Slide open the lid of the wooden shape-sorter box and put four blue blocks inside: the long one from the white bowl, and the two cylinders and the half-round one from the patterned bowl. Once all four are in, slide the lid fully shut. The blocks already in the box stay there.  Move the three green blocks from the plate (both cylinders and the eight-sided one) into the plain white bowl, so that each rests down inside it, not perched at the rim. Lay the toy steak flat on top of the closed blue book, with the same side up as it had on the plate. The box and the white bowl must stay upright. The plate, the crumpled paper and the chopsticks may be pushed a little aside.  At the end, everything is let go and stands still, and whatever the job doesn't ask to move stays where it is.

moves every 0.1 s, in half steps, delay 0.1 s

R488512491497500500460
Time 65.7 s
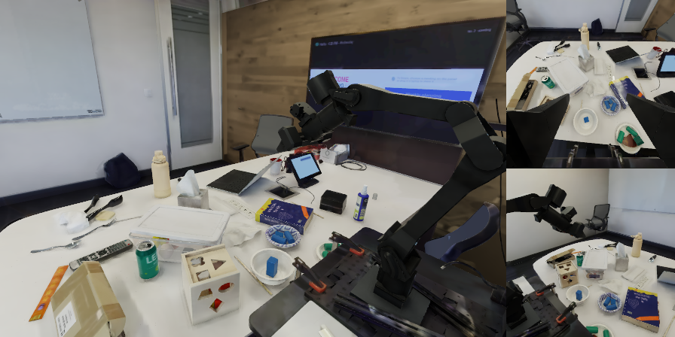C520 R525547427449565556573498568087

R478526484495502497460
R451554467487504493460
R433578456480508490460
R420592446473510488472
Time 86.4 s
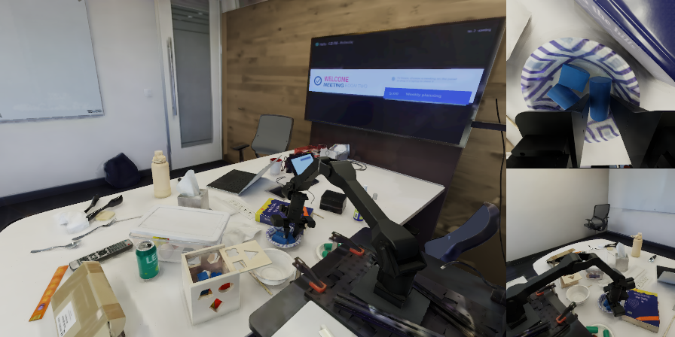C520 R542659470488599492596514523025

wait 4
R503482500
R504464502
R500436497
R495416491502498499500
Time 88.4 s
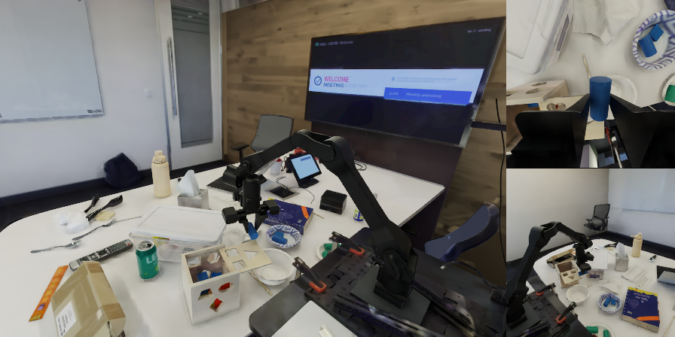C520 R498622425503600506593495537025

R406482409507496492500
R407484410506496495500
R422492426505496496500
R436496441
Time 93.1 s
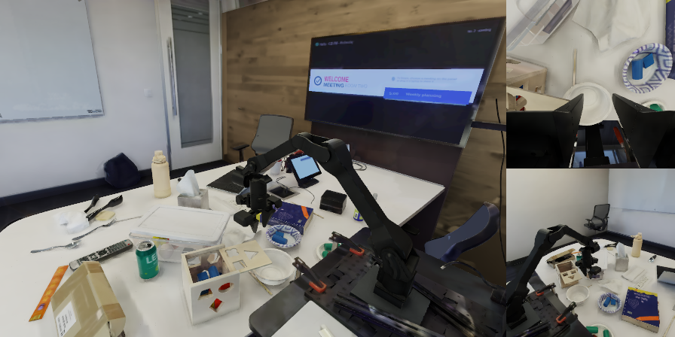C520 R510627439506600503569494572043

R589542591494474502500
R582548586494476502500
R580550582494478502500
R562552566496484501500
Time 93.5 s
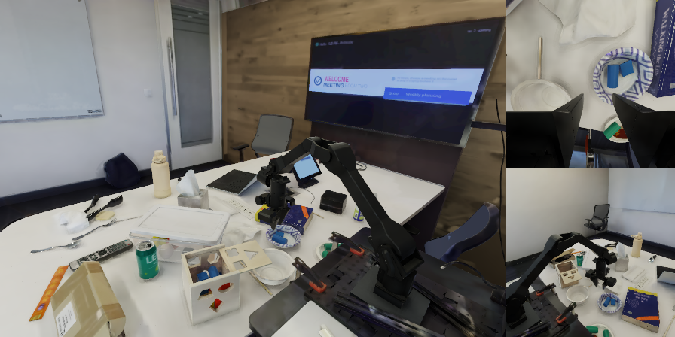C520 R527636456503600498556500583043

R547552547498488501500
R521542524498494501500
R507532509
R501516502
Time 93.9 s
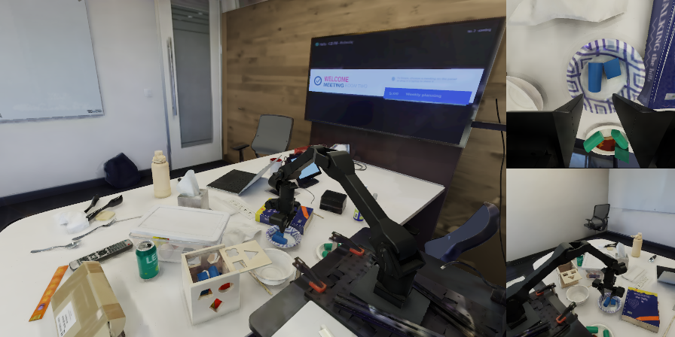C520 R535645464502600496550502586043

R499506498
hold
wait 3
R500518497
R502538496500504500500
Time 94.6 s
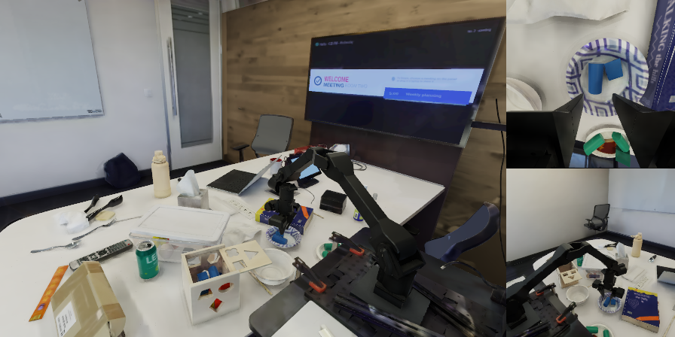C520 R535647464502600496550502586043

R502552496
R500554497
R499544498
R499536498
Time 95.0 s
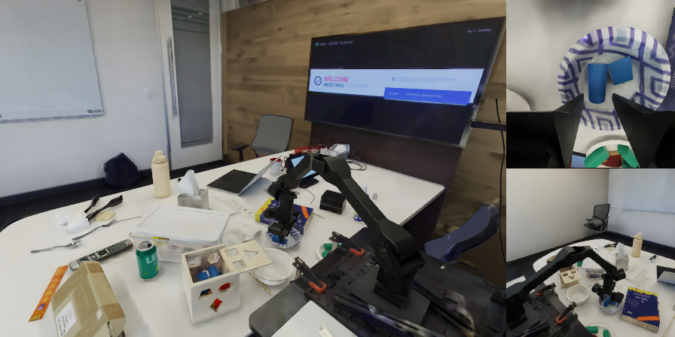C520 R535656463502600496552502585043

R500518500500500500495
R500508500500500500495
R501500502500500500490
R500500500500500500490
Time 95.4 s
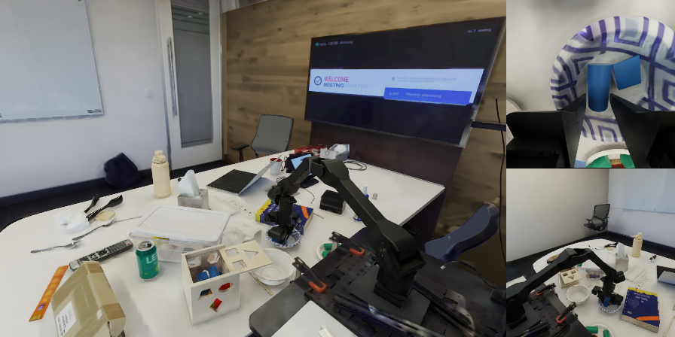C520 R535659463502600496552502585035

R499502498500500500495
R500500500500500500490
R500500500500498500490
R500500500500500500490
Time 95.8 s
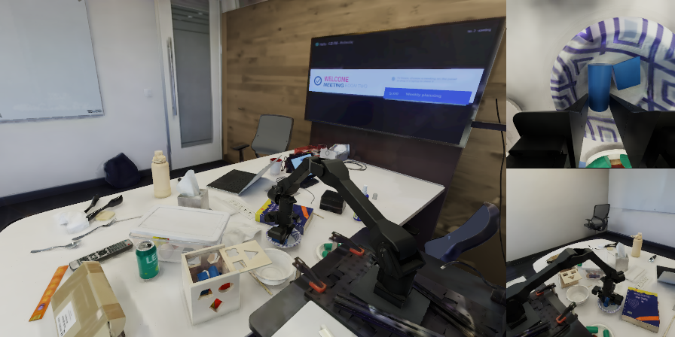C520 R535659463502600496552502585027

R502502499500500500490
R500500500500500500495
R499500498500500500495
R500500500500500500495
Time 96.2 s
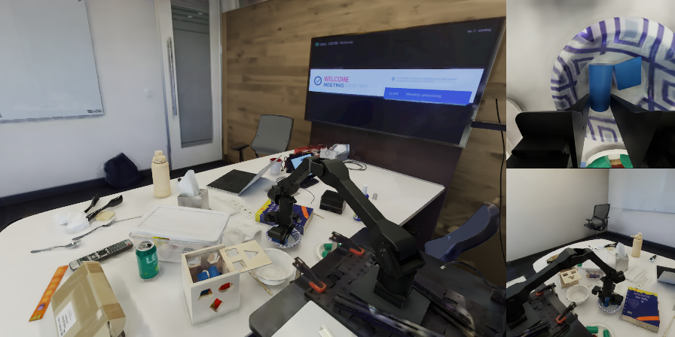C520 R535659463502600496552502585025

R502500499500500500505
hold
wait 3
R500484500
R500466500
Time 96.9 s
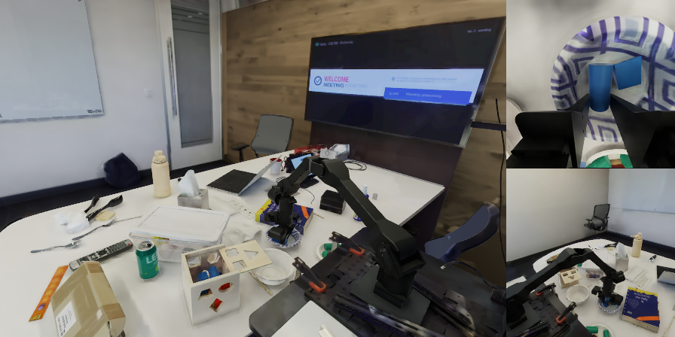C520 R535659463502600496552502585025

R492436496500502500500
R486418488500504500500
R460412458498510501500
R438414437497516502500
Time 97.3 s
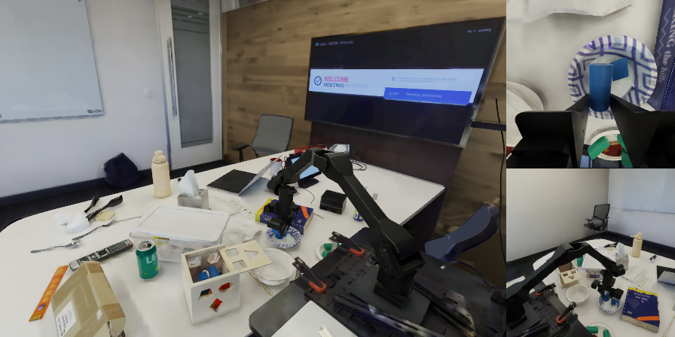C520 R533646461502600496554502584025

R422428419497518502500
R417438413497520502500
R413450408497522502500
R410456408497524502500
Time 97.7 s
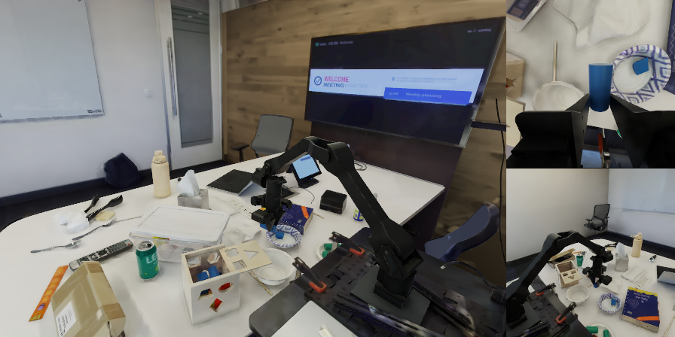C520 R518632446501600494564504576025

R410462405497524502500
R409464406497524502500
R408468405497522502500
R405470404495522504500
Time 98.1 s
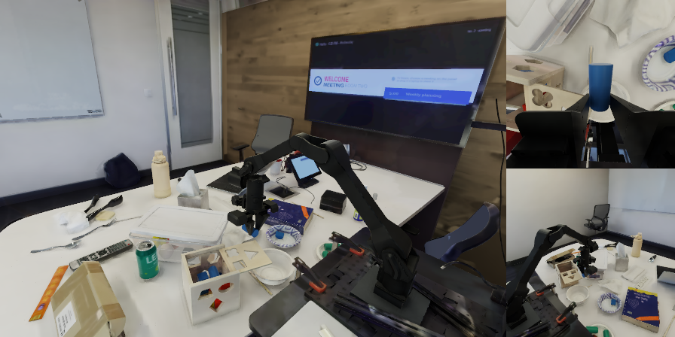C520 R498624425500600492577505563025

R406476403495522504500
R408480405497522502500
R412484407498520501500
R411486409497518502500
